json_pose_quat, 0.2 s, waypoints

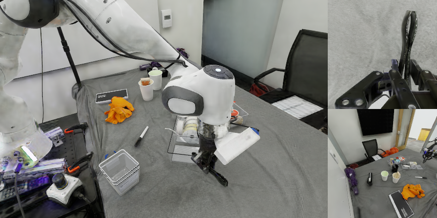R 544 -407 75, 1 0 -100, -99 -14 -1, 21. Camera 257 -740 610, 33 76 -56, 90 -44 -7
{"arm": {"position": [0.544, -0.407, 0.075], "rotation": [0.001, -0.754, 0.657, -0.003], "gripper": 0.021}}

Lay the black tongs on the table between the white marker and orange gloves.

{"arm": {"position": [0.518, -0.355, 0.118], "rotation": [0.000, -0.721, 0.693, 0.001], "gripper": 0.000}}
